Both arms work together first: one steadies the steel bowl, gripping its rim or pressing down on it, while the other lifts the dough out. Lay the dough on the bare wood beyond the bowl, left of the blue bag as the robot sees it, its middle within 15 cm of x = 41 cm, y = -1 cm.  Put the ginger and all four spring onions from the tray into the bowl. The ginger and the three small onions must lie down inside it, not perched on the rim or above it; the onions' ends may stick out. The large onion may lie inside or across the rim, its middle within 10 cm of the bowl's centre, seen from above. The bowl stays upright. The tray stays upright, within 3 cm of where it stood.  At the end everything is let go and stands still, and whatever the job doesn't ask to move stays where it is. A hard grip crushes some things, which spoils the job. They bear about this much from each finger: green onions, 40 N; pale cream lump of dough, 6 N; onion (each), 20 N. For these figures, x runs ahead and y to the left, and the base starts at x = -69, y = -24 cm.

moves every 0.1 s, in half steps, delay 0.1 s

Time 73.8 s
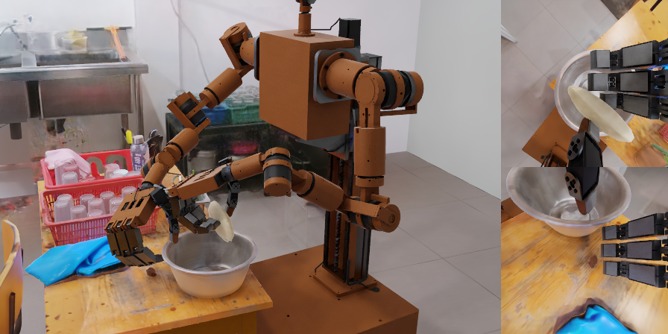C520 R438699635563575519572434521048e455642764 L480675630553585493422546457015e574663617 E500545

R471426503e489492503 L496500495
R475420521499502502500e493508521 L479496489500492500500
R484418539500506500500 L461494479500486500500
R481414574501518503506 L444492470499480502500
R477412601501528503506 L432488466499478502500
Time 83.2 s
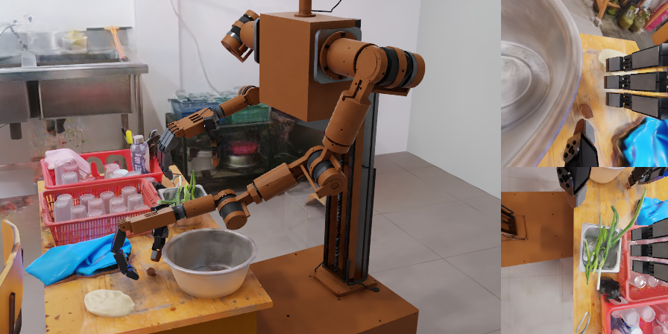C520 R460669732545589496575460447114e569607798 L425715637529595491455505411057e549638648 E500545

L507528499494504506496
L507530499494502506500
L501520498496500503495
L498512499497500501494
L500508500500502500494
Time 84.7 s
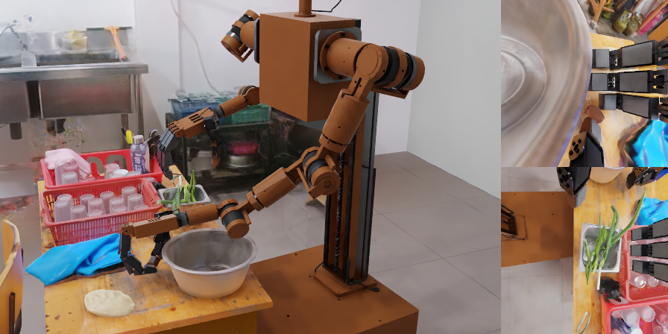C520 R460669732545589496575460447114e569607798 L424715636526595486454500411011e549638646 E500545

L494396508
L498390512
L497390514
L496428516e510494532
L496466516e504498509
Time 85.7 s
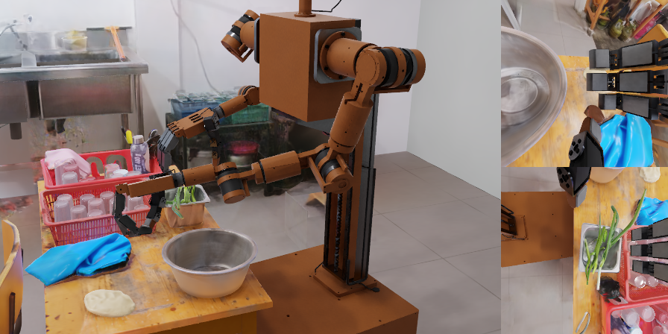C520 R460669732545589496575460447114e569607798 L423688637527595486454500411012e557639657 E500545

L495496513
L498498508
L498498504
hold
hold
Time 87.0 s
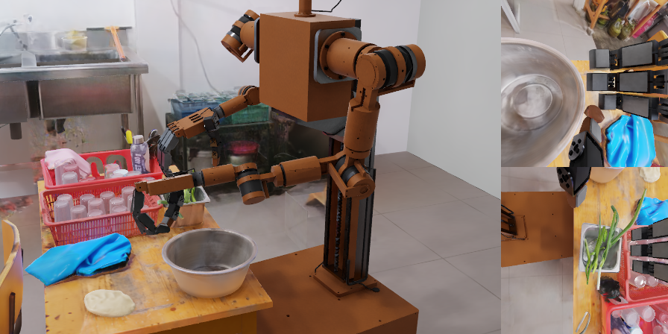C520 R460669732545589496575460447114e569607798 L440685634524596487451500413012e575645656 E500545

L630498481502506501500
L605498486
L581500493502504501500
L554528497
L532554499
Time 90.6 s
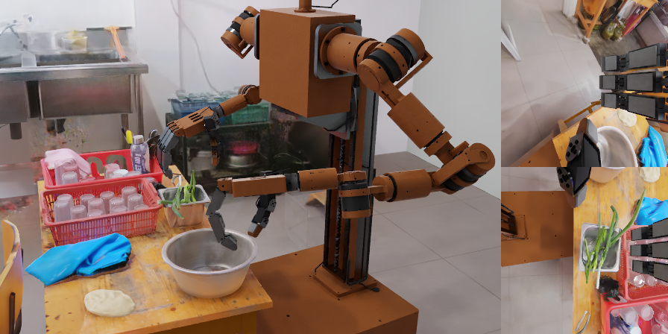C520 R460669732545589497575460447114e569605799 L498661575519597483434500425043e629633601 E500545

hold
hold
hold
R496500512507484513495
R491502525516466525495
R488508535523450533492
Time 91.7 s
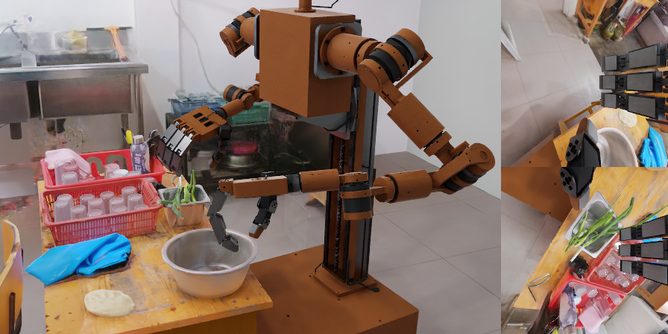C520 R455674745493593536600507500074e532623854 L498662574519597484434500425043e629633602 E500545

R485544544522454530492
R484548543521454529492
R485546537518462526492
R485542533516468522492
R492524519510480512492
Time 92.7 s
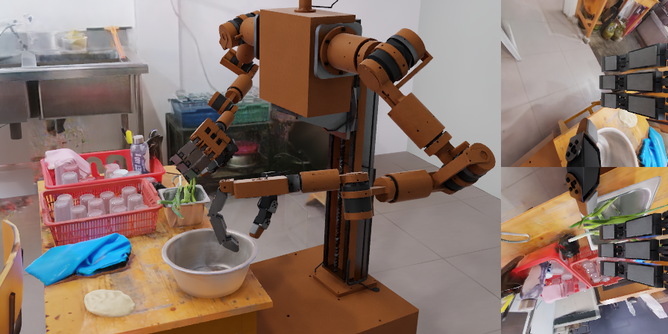C520 R451687756453578542586528543027e501615875 L498662574519597484434500425043e630633602 E500545

hold
hold
hold
hold
hold
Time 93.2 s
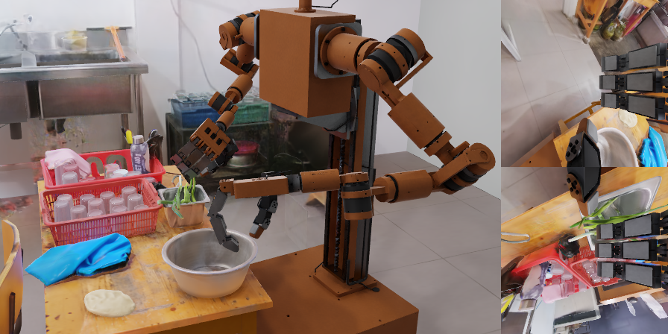C520 R451687757453578542586528543033e501615875 L498662574519597484434500425043e629633602 E500545

R496508507
R491518513502498501500
R488522514
R485522515
R489518512
R493514510
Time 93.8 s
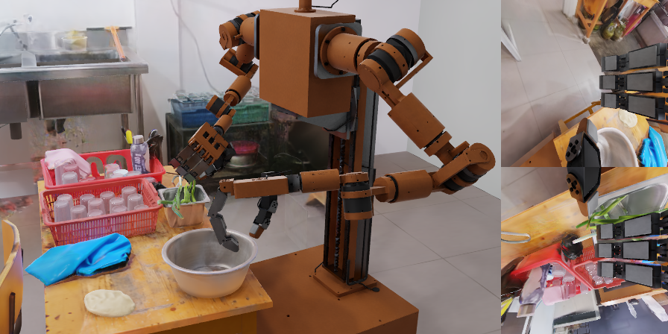C520 R449693760453577543585528544033e501615875 L498662574519597484434500425043e629633602 E500545

R494512506
R494510506
R497506505
R498504504
hold
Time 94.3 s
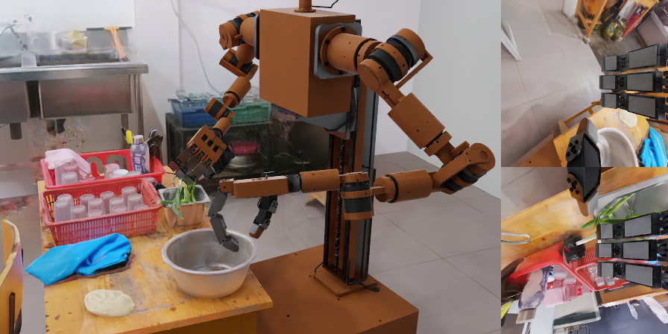C520 R447696762452577543585528544033e501615875 L498662574519597484434500425043e629633602 E500545

hold
hold
hold
R501496498501500498496
R500492496
R500494496
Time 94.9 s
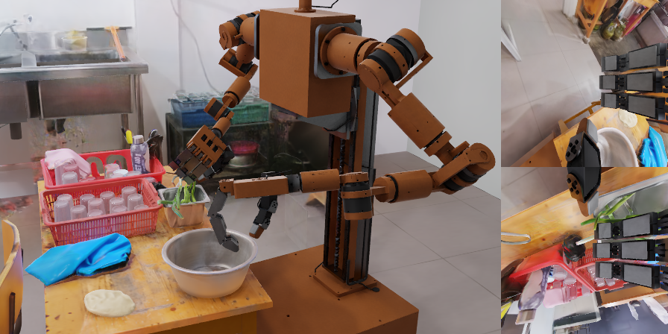C520 R447695762453577543585528544028e500615875 L498662574519597484434500425043e629633602 E500545

R501496498
R500498500500500500493
R500498500500500500493
hold
hold
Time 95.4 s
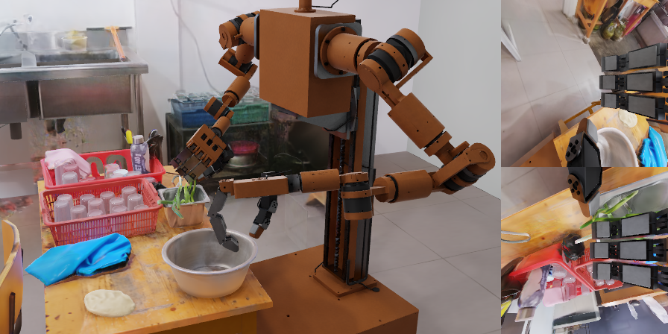C520 R447694761453577543585528544020e500615875 L498662574519597484434500425043e629633602 E500545

hold
hold
R500500500500500500493
R500500500500500500493
hold
hold
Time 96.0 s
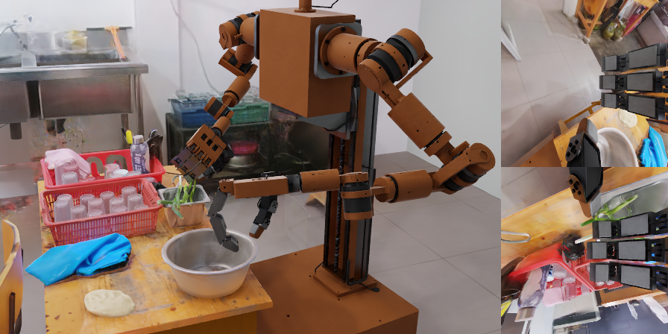C520 R447694761453577543585528544012e500615875 L498662574519597484434500425043e629633602 E500545

hold
hold
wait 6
R500498500500500500495
R500500500500500500495
hold
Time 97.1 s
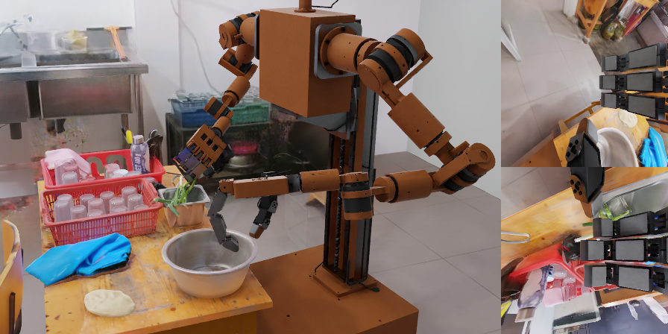C520 R447695761453577543585528544001e500615875 L498662574519597484434500425043e629633602 E500545

hold
hold
hold
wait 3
R503496499
R502496501500498500500
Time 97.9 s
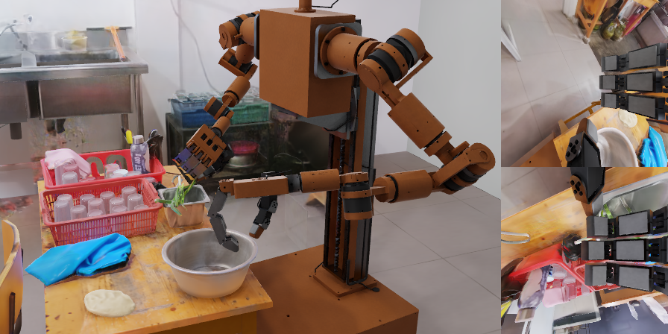C520 R447694761453577543585528544000e500615875 L498662574519597484434500425043e629633602 E500545

R504494502
R504492500500496500500
R504484500
R504478502
R502476501
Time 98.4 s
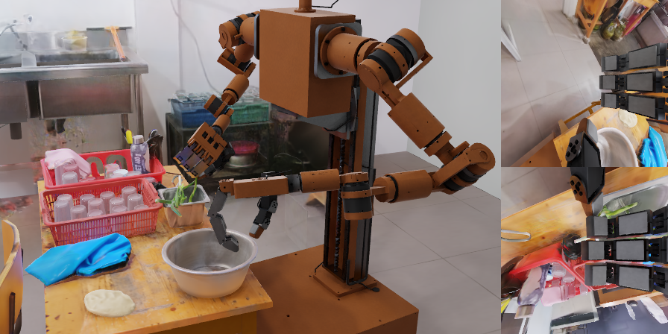C520 R448692761452577542584528546000e498614876 L498662574519597484434500425043e629633602 E500545

R504474502500498500500
R500500500500500500500
R500500500
R502492501
R501496498
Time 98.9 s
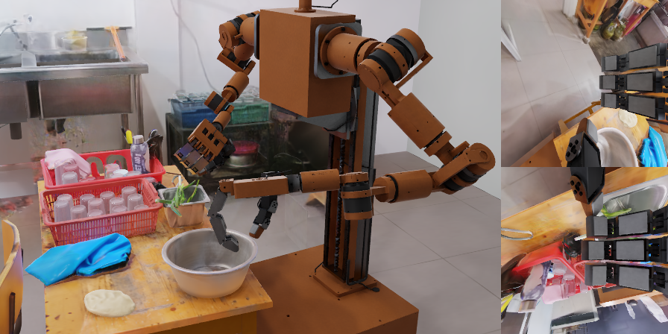C520 R449689761452577542584527546000e498612878 L498662574519597484434500425043e629633602 E500545

R500500500
hold
R505486498
R510472494
R512464490500498500506
R514460487500498500506
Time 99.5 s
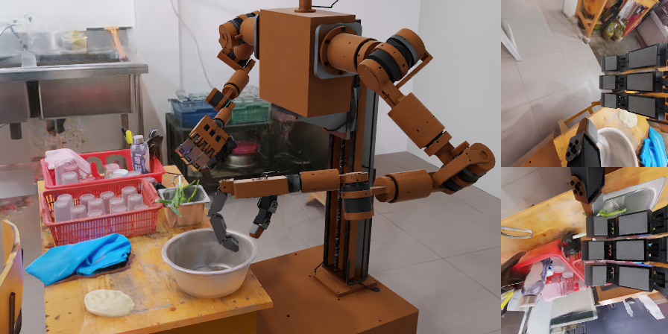C520 R450685760452577541584528547002e498611878 L498662574519597484434500425043e629633602 E500545

R512460477497510494510
R512462468491522486511
R514464460483538477520
R518464453478550470521
R521474452476554464523
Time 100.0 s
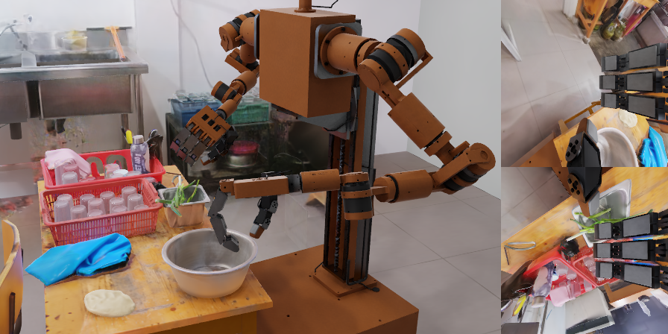C520 R453674752469585542594521526031e510616870 L498662574519597484434500425043e630633602 E500545

R525482450473554461519
R518490453476552464525
R517496455476554464521
R516498454474556463529
R515498456474558463524
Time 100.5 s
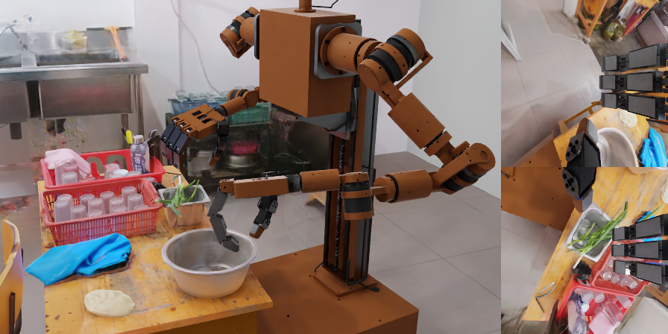C520 R458671739518595524596488476082e551620834 L498662574519597484434500425043e629633602 E500545

R511496463477552467522
R510498469481546472515
R506498480489528483507
R503500490495512493500
R501500498
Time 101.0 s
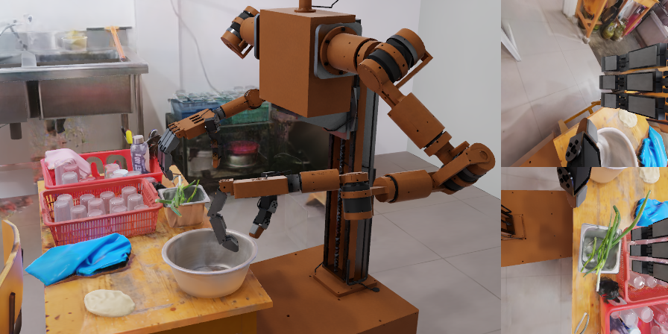C520 R461670731544590496575460448114e569604798 L498662574519597483434500425043e629633602 E500545

R499496502e502506501 L498494504e505502487
Re504514502 Le507508483
R499504506 L501508498e505512491
R501504503 L501508498
R498496499
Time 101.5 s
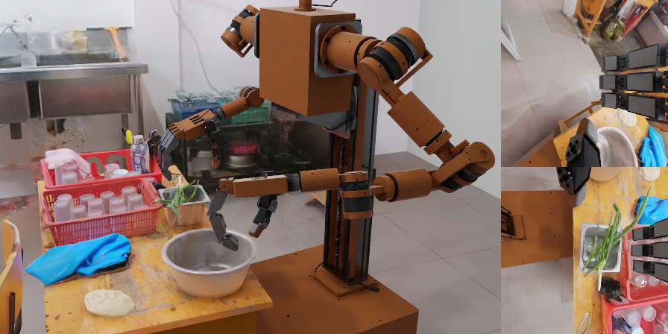C520 R460671732544589496575460446114e569603798 L498661575519597484434500425043e629632602 E500545

R498496499
hold
hold
hold
hold
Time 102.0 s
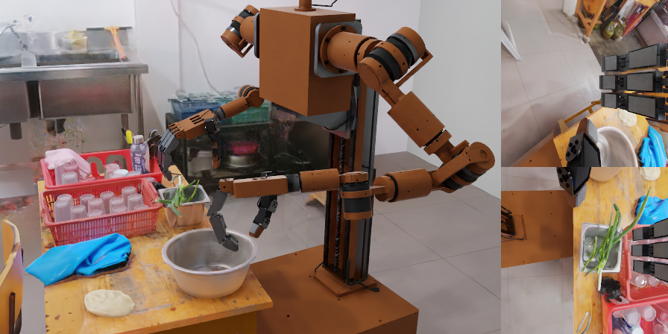C520 R460671732545589496574461446114e569603798 L498661575519597484434500425043e629632602 E500545

hold
hold
R494500511 B499505501
R489500517 B498510502
R486500518 B497514502
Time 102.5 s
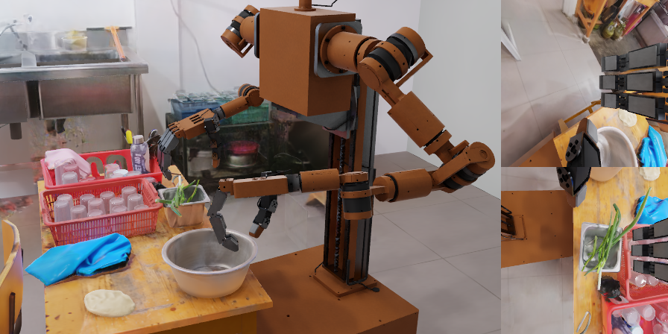C520 R460670732545589496575461446114e569604799 L498661575519597484434500425043e630632602 E500545

R487502520 B497518502
R487502520 B496519502
R487500520 B496519502
R485500519 B496519503
R485502519 B496519503
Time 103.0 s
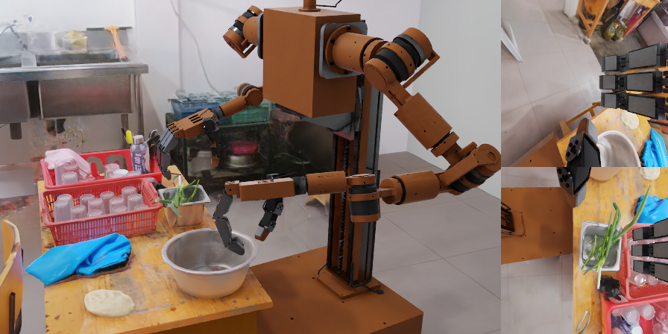C520 R460670733545589496575460447114e569610800 L502661570519597484434500425043e633632598 E500545

R487502520 B496519503
R487500520500502500500 B496519503
R486500517 B496519503
R486500517 B496519502
R488500518 B496519503
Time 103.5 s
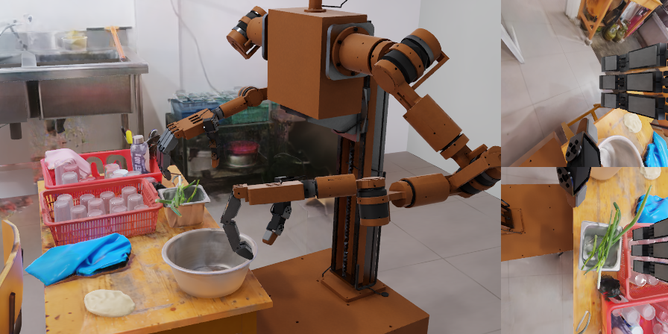C520 R460671733545589497575461446114e570612798 L507661565519597484434500424043e638632594 E500545

R488500518 B496519503
R486500517 B496519503
R486500517498502499500 B496519503
R488500518 B496519503
R488500518 B496519503
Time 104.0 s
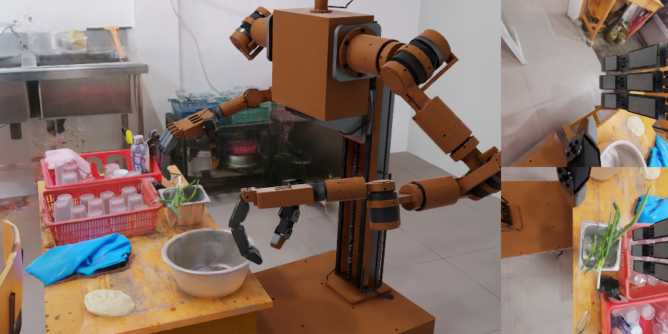C520 R459670733545589496575461446114e572614794 L511661560519597484435500424043e642632589 E500545

R486500517 B496519503
R485500519 B496519502
R488500518 B496519502
R487500518500502500500 B496519503
R487502518 B496519503
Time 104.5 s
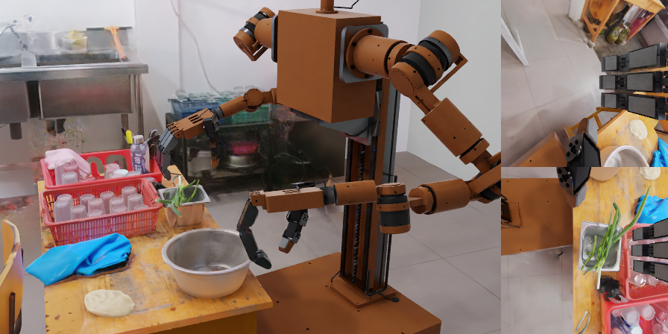C520 R459670733545589497575461446114e574616790 L516661554519597484435500424043e647632584 E500545

R487502518 B496519503
R486500520 B496519503
R485500519 B496519503
R492500509 B497514502
B498509501
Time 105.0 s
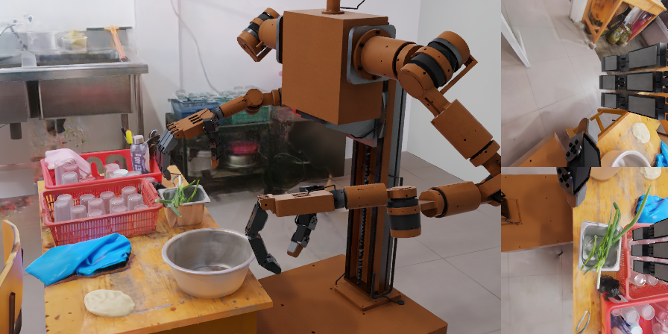C520 R460670732545589497575461446114e575617786 L521661549519597484436500423043e651632581 E500545

B499505501
hold
hold
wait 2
R498514492505512503500
R496526486511522504500
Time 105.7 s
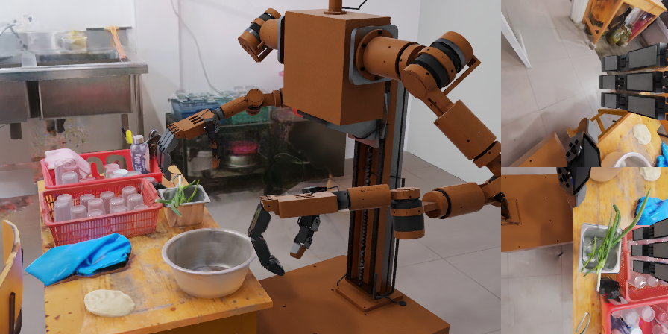C520 R460671731544590497574462445114e576616783 L522661548519597485436500423043e652632580 E500545

R496538479513526510500
R496524486509518508500
R500506496508510498500e491450483 Le475472555
R506528494519522499500e477480484 L499496502e481474542
R494512487514524503500e476502489 Le492480523
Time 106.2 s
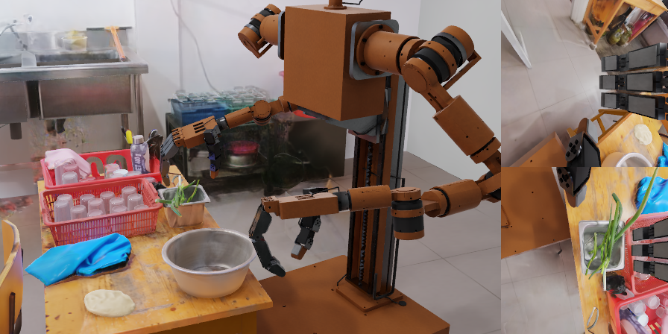C520 R459676728538592500568472432114e578609769 L522661548520597484436501423043e651631584 E500545

R503548483519542499500e459540483 L500504504
R506574481523554500500e433568468 L499514502
R507560476521546503500 L500514500
R494534474517530507500 L500512500
R495514485510518506500 L499506502
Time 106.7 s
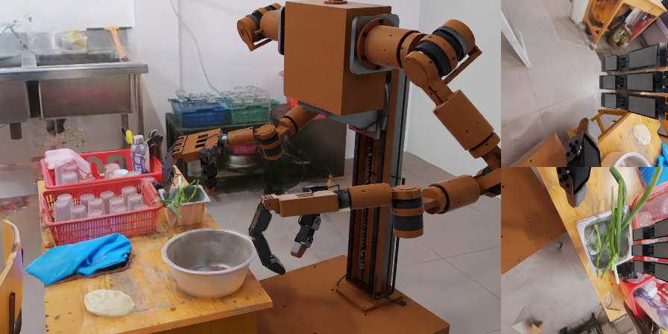C520 R458687722534594506541491409114e566618762 L522661548519597484436500423043e650628586 E500545

R494504494505508503500e467526502
Re481518510
hold
hold
hold
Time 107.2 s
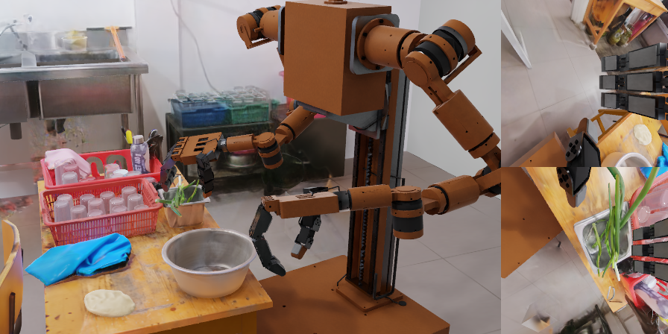C520 R457688721533594506538493408114e560623761 L523662548520597484436500423043e650629586 E500545

hold
R502520504508498498500
R503540506516494496500
R502544508518492497500
R501542510518490497500e465526517
R499518506501492494500e482522536
R497496501485494494500
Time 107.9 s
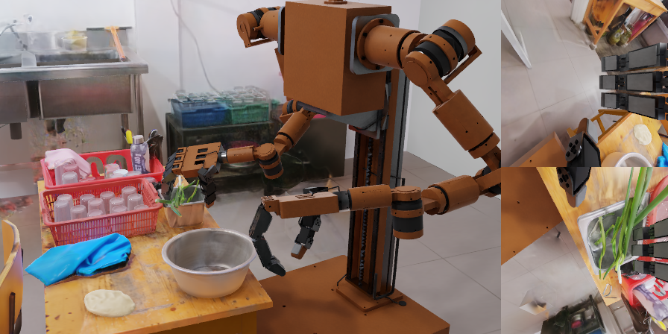C520 R458697723536591520544502410114e556626764 L523662548519597484436500423043e650629586 E500545

R499480497468496491495
R499470497457496487495
R501480498471498490500e511500545
R500490500486500496500e492510534
R500498500494500499500
